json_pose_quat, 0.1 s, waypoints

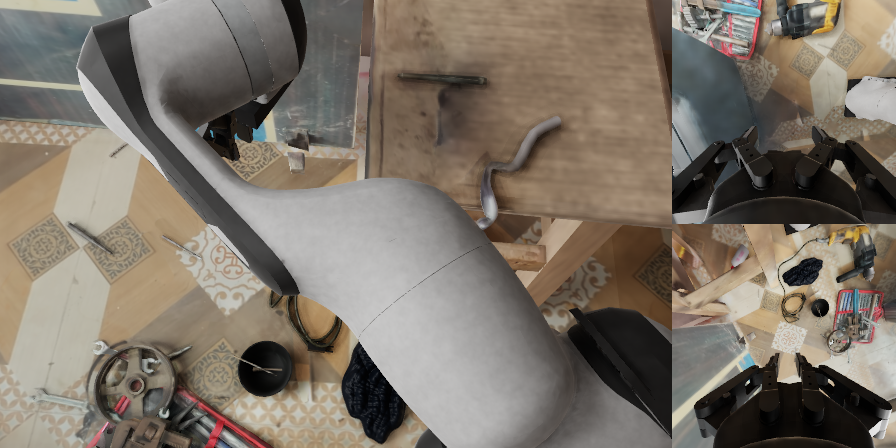R 513 -515 456, 1 4 -100, 27 96 4, 26. L 335 271 327, 4 2 -100, -100 5 -3, 85. Camera 301 -171 1057, 9 -39 -92, -98 -22 0
{"right": {"position": [0.513, -0.515, 0.456], "rotation": [0.000, 0.135, 0.991, 0.018], "gripper": 0.026}, "left": {"position": [0.335, 0.271, 0.327], "rotation": [0.020, -0.689, 0.724, -0.005], "gripper": 0.085}}

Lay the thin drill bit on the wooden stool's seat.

{"right": {"position": [0.564, -0.514, 0.366], "rotation": [0.000, 0.168, 0.986, -0.001]}}
